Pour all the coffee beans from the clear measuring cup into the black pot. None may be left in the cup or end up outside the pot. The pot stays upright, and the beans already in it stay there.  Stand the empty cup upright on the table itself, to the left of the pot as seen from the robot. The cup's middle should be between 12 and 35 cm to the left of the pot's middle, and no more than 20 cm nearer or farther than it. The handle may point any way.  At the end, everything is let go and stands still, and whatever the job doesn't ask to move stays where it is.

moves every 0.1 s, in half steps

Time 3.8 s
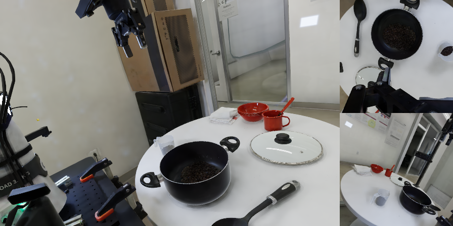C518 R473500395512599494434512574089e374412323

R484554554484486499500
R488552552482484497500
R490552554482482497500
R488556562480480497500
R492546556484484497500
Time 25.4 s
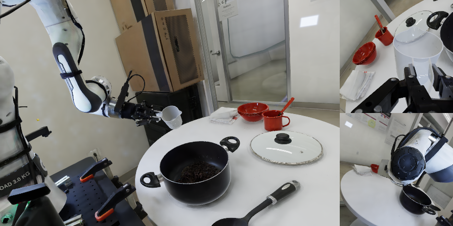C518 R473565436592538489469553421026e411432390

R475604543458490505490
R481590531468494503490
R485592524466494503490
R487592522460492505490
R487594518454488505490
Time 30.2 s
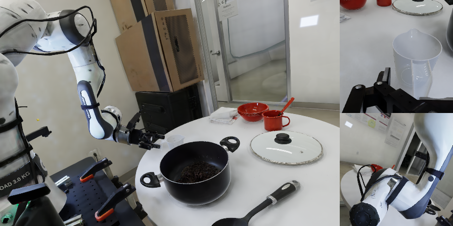C518 R469600442592537486485500401089e412463410

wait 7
R484494503
R468486505
R448472508
R436460510
R430442512
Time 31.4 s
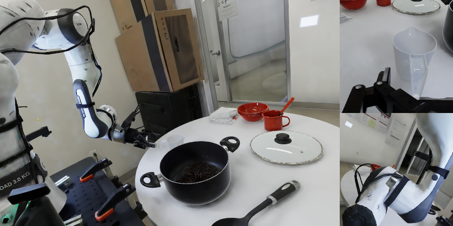C518 R462597443592538486484500401089e410460409

R430430512
R444432508
R460438505
R480458501
R492478498
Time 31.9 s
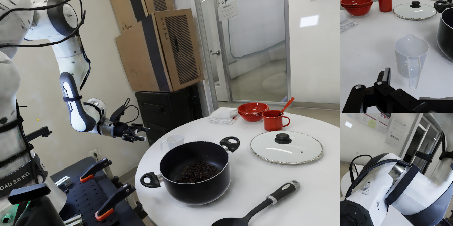C518 R453587445592537486485501401089e406453407

R498490498
hold
hold
hold
hold
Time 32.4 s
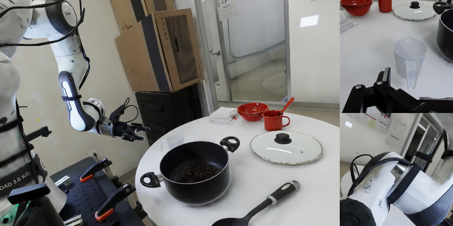C518 R453586444592537486485500401089e406452406

hold
hold
hold
hold
hold
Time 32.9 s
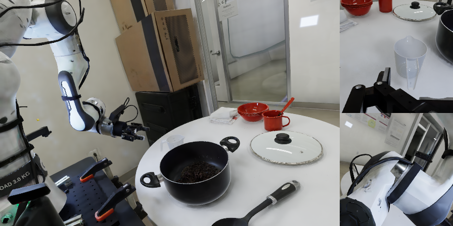C518 R453586445592537486485500401089e405452406

hold
hold
hold
hold
hold
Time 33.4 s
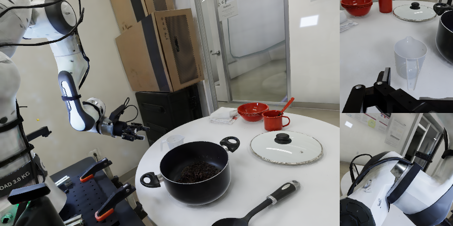C518 R453586445592537486485500401089e405452406

done
